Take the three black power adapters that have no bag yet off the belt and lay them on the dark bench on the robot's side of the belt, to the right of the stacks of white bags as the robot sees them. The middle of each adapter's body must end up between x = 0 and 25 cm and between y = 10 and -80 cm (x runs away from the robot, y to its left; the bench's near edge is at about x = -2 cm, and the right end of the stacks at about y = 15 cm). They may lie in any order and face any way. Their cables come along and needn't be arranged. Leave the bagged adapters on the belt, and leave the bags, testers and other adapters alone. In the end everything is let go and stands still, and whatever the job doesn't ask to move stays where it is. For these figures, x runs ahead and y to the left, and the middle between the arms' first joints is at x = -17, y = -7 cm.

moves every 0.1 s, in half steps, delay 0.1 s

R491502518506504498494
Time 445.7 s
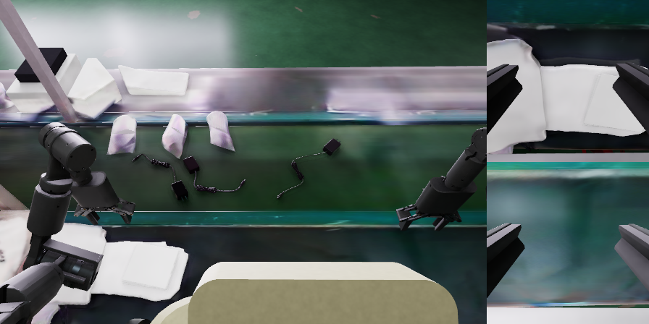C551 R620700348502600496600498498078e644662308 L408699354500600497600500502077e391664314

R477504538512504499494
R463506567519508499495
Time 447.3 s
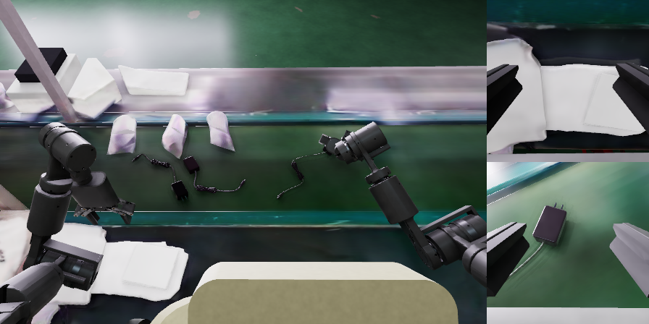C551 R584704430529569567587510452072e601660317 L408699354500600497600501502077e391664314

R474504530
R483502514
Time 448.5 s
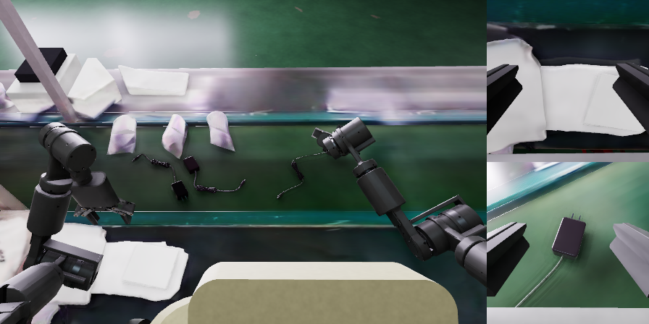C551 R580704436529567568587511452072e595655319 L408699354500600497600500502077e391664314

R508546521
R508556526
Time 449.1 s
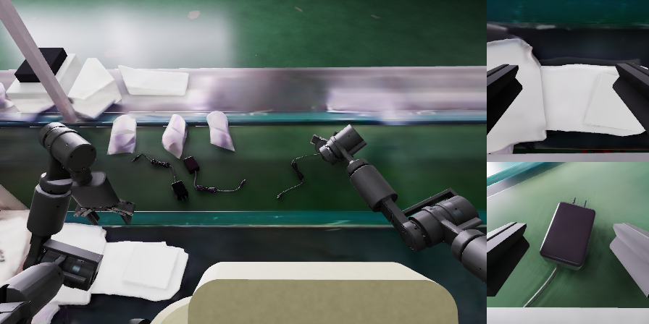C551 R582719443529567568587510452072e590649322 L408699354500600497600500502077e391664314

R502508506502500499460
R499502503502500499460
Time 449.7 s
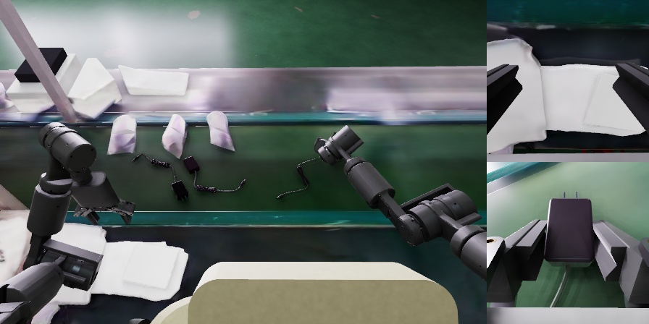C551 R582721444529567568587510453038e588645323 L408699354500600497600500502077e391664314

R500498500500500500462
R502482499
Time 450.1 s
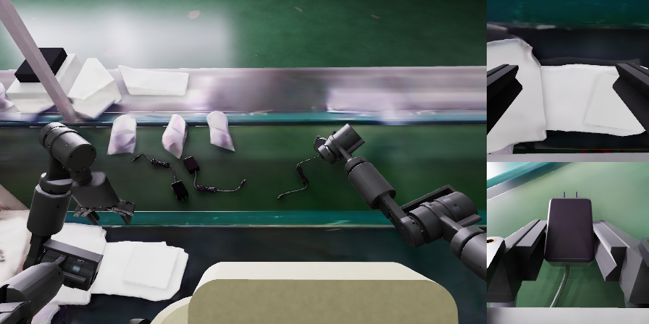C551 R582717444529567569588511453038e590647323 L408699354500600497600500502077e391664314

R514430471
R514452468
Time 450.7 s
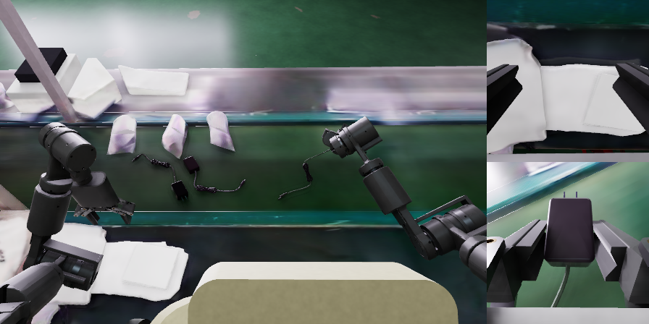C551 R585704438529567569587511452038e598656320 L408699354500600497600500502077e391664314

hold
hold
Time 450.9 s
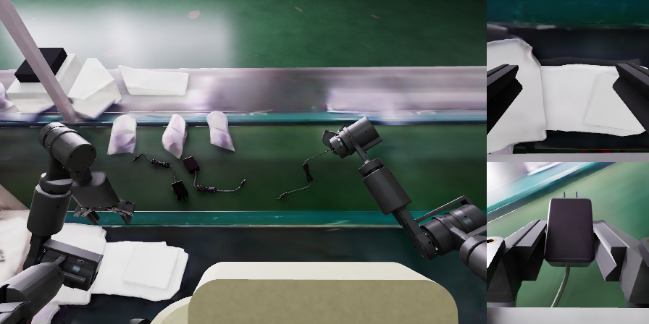C551 R585704438529567568587511452038e598656320 L408699354500600497600500502077e391664314

R506494481500506500490
R515488463500512500490
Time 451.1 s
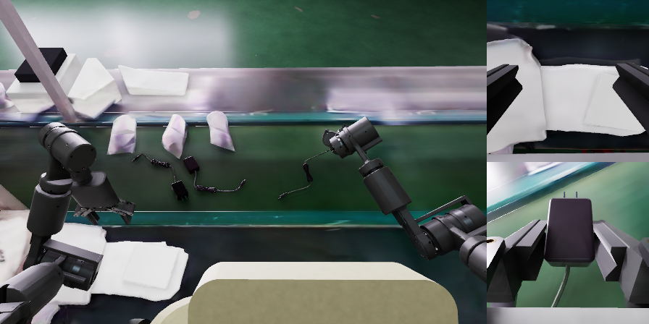C551 R585704437530567568587511452038e599656320 L408699354500600497600500502077e391664314

R529482433497520499490
R539474412496528498490
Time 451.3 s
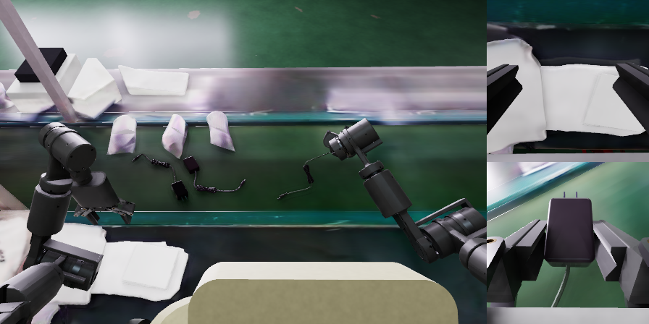C551 R587702432533567566584511447038e599658318 L408699354500600497600500502077e391664314

R545470400498532497490
R547470392496532498490
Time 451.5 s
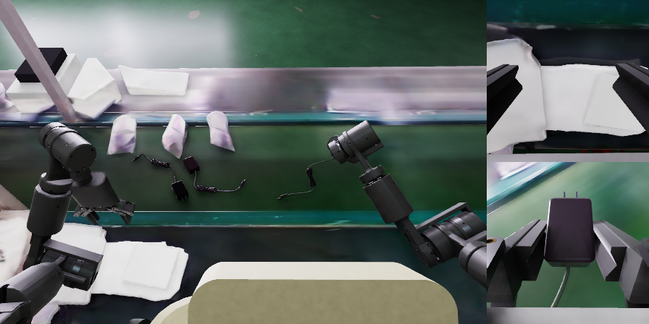C551 R592699422541567561577509437038e599660317 L408699354500600497600500502077e391664314

R547476389496532498490
R549480388499534498490
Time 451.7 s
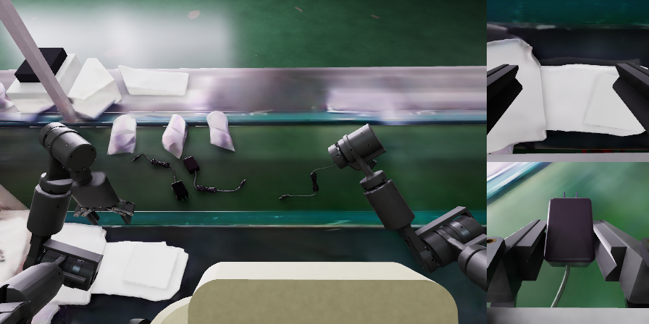C551 R597696410549568555569508428038e600663315 L408699354500600497600500502077e391664314

R549488385496536498490
R549492385496534498490
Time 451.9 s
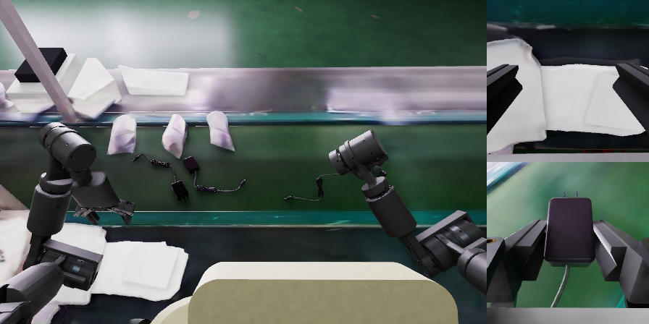C551 R602694397556568547559507420038e600665313 L408699354500600497600500502077e391664314

R549502385497534499490
R549508385497534499490
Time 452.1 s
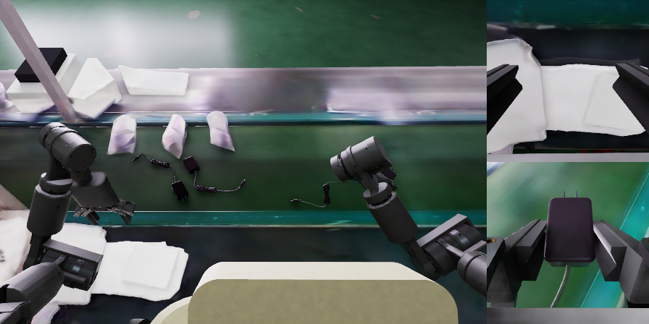C551 R608693385562568539548506413038e601667312 L408699354500600497600500502077e391664314

R548512384496534498490
R549514385496534498490
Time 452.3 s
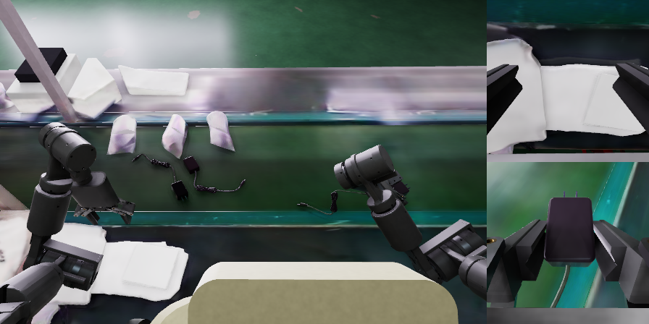C551 R613694372567568529536505407038e603669309 L408699354500600497600500502077e391664314

R548516386496534498490
R548520386496536498490
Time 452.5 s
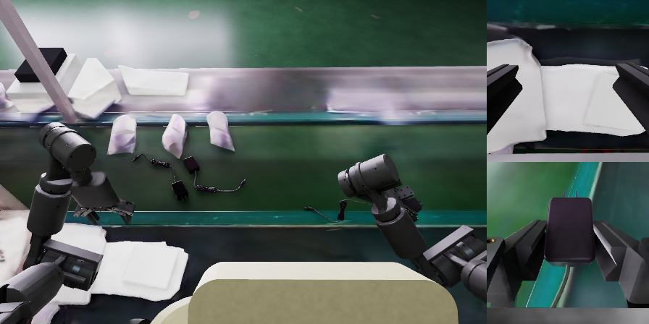C551 R618696360570568520524503403038e605672307 L408699354500600497600500502077e391664314

R544534399496532498490e506540452
R539548409497530499490e497546439
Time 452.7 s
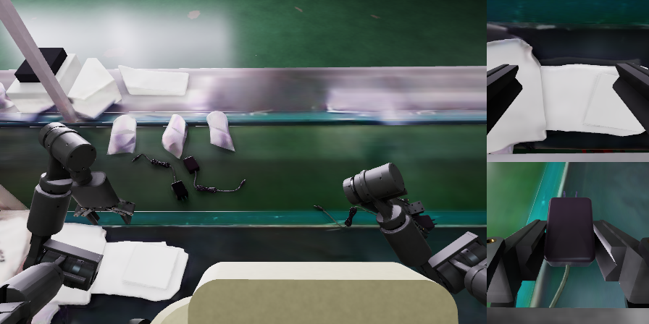C551 R624699348573568509511502401038e607675303 L408699354500600497600500502077e391664314

R527560430499520498490
R519566453499508498490
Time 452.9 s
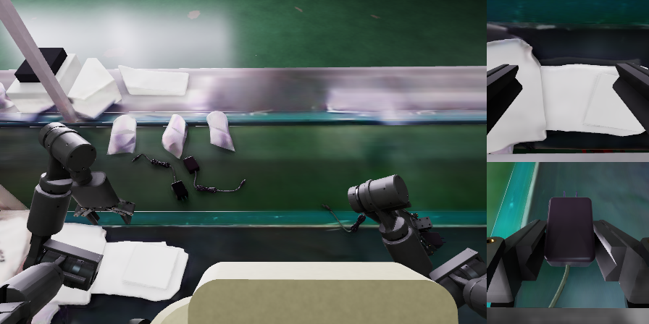C551 R627704339574568501501501400038e607680297 L408699354500600497600500502077e391664314

R511560473
R507552485e485526450
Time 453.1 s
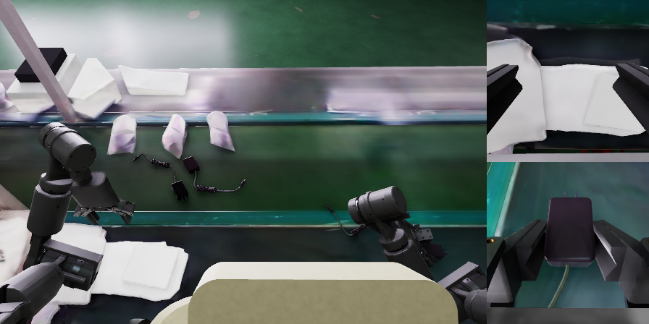C551 R629711335574567499498501400038e608684291 L408699354500600497600500502077e391664314

R502538492e480518460
R498528494
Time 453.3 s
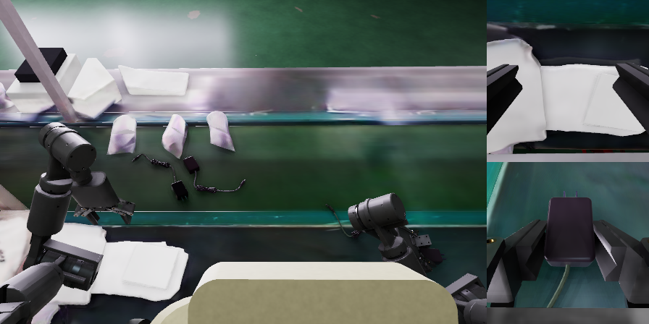C551 R630716334574567499498501400038e607686286 L408699354500600497600500502077e391664314

R499514498
hold
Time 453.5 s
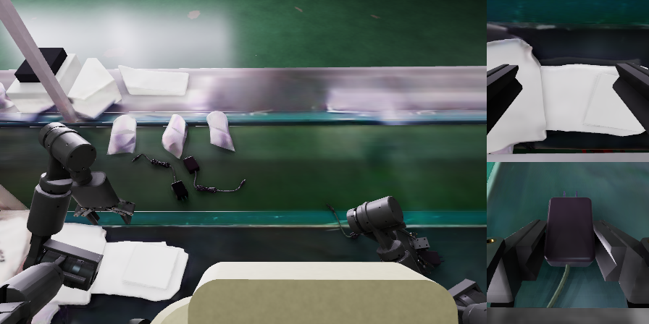C551 R630718334574567499498501400038e606687284 L408699354500600497600500502077e391664314

hold
hold
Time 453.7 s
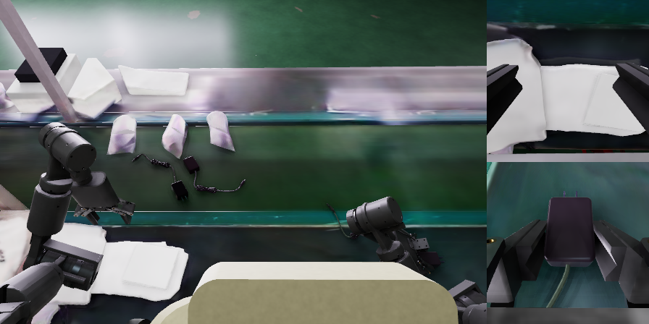C551 R630719333574567499498500400038e606687284 L408699354500600497600500502077e391664314

R500498500500500500534
R500496500500500500534
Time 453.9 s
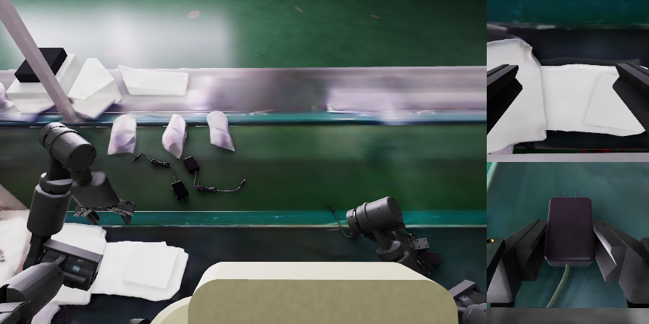C551 R630719333574567499498500400039e606687284 L408699354500600497600500502077e391664314

R502498499500500500532
R501500502500500500514
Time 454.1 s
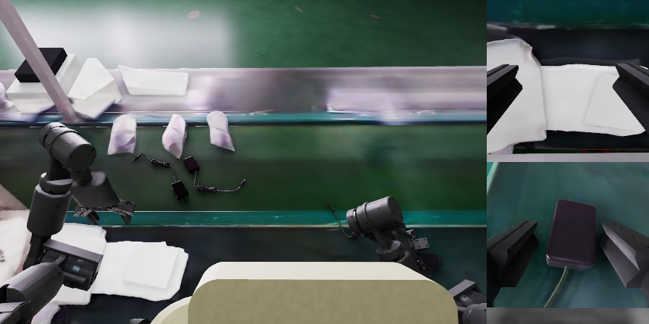C551 R630718334574567499498501400063e606687284 L408699354500600497600500502077e391664314

hold
hold
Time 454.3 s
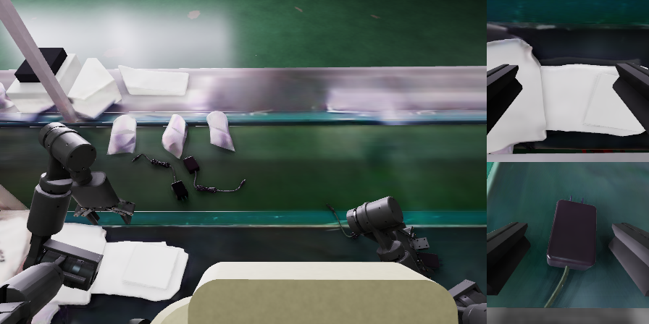C551 R630718334574567499498501400070e606687284 L408699354500600497600500502077e391664314

hold
R497474499 L511502516506496501495
R497450499 L524504532508494502495
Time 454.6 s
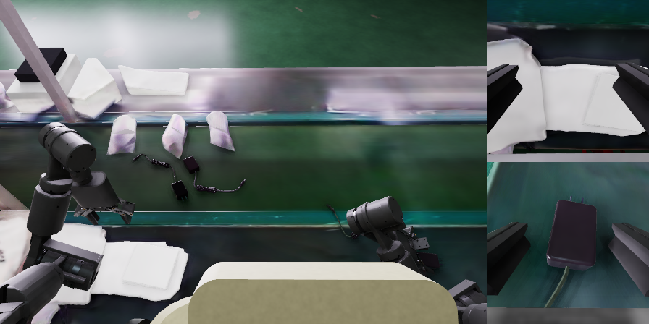C551 R630717334574567499498501400070e606687285 L408699355499600498600501503077e392664314

R496428501 L543506558514488503495
R494414502e482478541 L559508578522484504500e521492517
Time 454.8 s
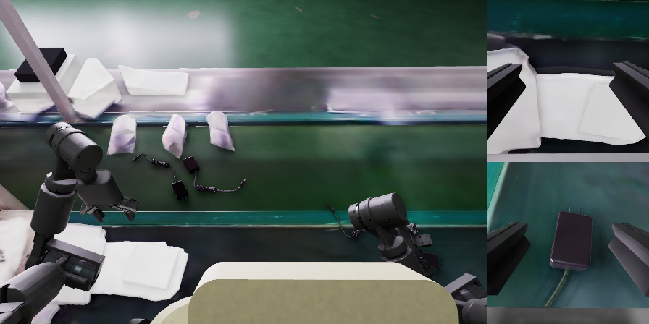C551 R629711333574567499498500400070e605685288 L411699360498600502600501506073e393664315

R495434503e474484525 L567510590525482505500e529494517
R494458502 L569510593525482505500
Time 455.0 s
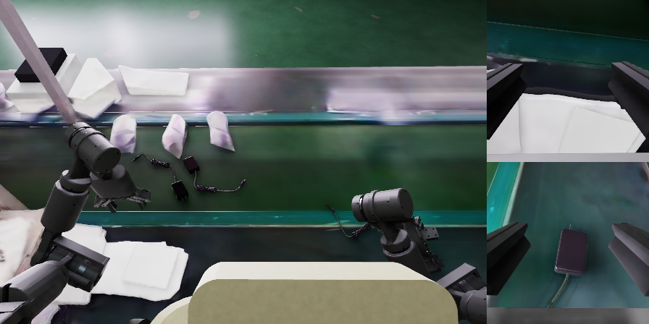C551 R629702334574567500499500400070e604683292 L418700369496599511599502513072e396663317

R497478499 L573508595528482505500
R501494502e471506486 L574510597528480505500
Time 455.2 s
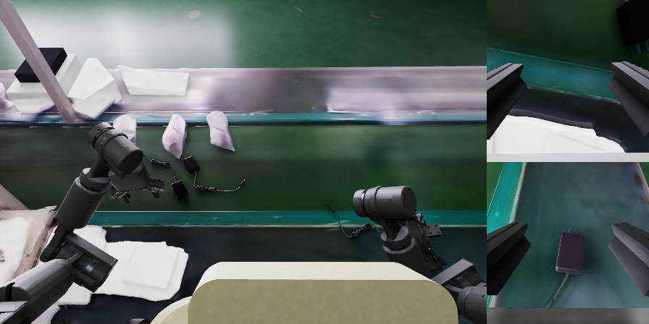C551 R628699334574567499498501400070e602682294 L426702379493598521598502521072e401663319

Re460510474 L573510598526480506500
L573508598526482506500
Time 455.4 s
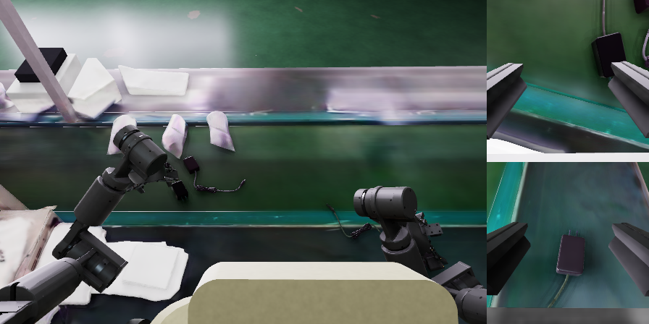C551 R628698334574567499498501400070e600682293 L433703390489595530596502529072e408662321

L573508595528482505500
Re467504481 L570506590525482505500
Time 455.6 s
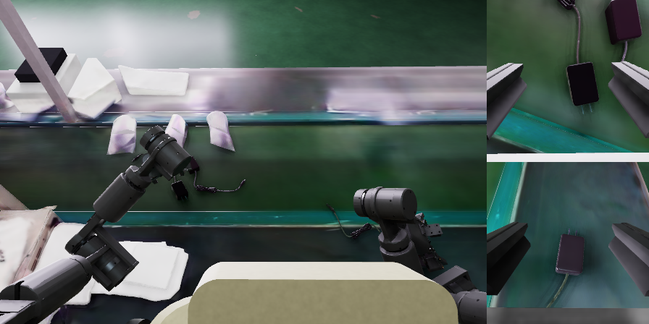C551 R628698333574567499498501400070e598683291 L441704400485591538593500537072e415661322

Re455506473 L557506575519486504500
L548504562517490503500
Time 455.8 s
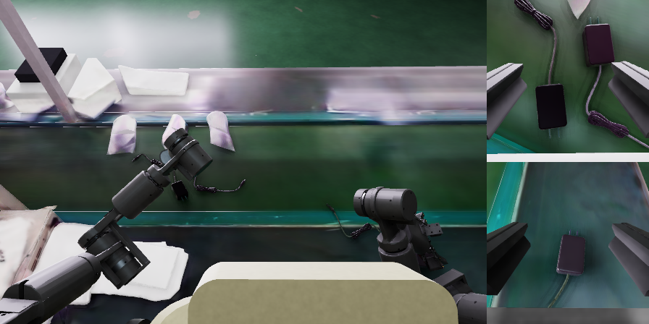C551 R628698334574567499498501400070e596683290 L448705410481587545590498543072e422658324

L535502544508494502500
L524502527e511464519
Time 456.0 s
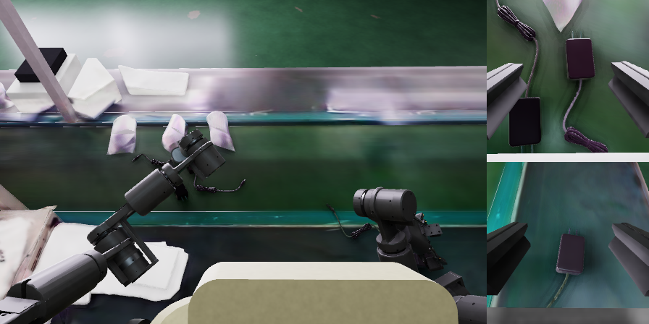C551 R628698333574567499498501400070e594683289 L453706416478585548589497546072e427655325

Re470502482 L513498515e496476515
Re473502485 L505496504
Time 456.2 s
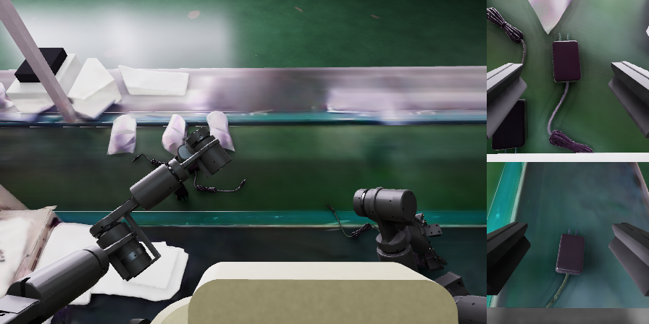C551 R628698333574567499498501400070e594683289 L456706418478584549589496546072e428652327

hold
hold
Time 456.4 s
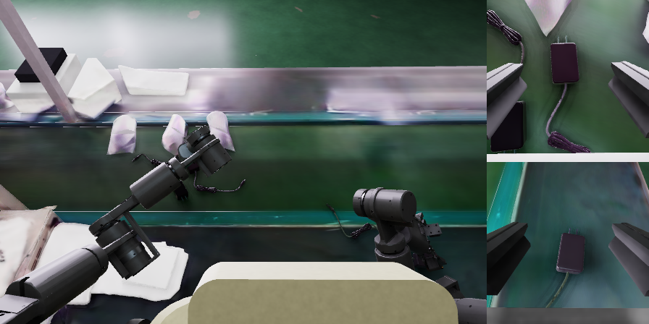C551 R628699334574567499498501400070e592683288 L456705418478584549589496546072e428652327

hold
L493516507502500503500
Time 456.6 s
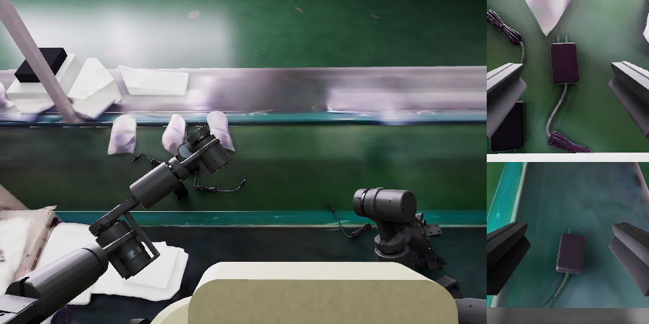C551 R628698333574567499498501400070e591683288 L456705418478584549589496546072e428652327

L487530516505498504500
L485546520505498504500
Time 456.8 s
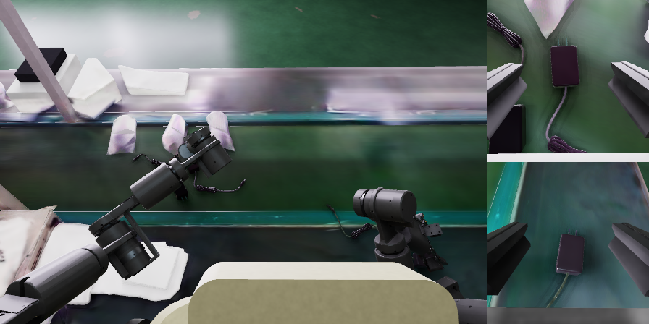C551 R628698333574567499498501400070e591683287 L455707420477583550589497546072e428652327

L484556523505498504500
L488550518e493502500
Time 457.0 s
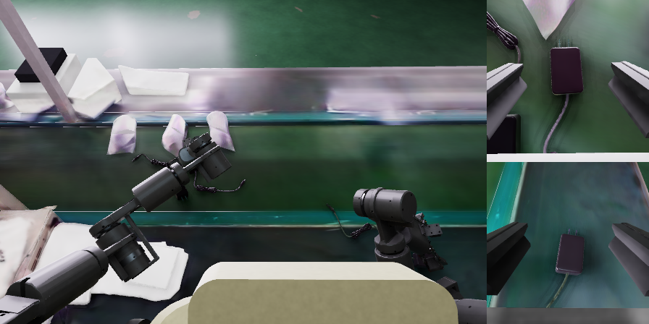C551 R628698333574567499498501400070e591683287 L453712422476582552588497547072e428653326

L493542515e494498502
L495528511
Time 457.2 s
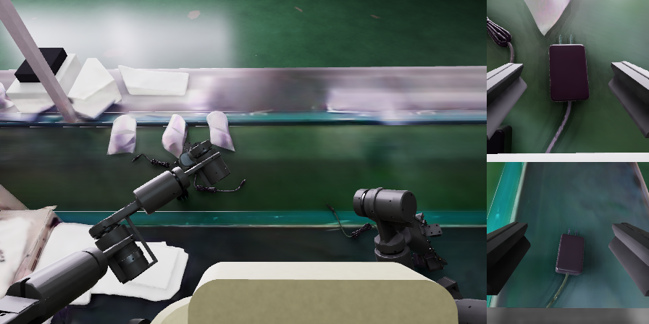C551 R628698333574567499498501400070e591683287 L452718424475582552588497547072e427654326

L497516507
L498510504500500500460
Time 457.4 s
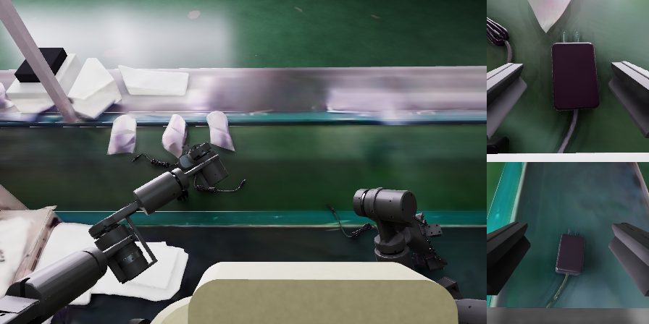C551 R628698333574567499498501400070e591683287 L450721425474582552588498547072e427653326

L500506500500500500460
L502502499500500500460
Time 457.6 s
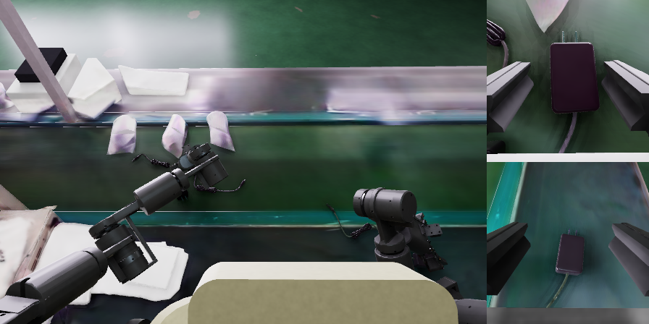C551 R628698333574567499498501400070e591683287 L450722425474582552588498547053e428653326

L500500500500500500460
L500500500500500500462
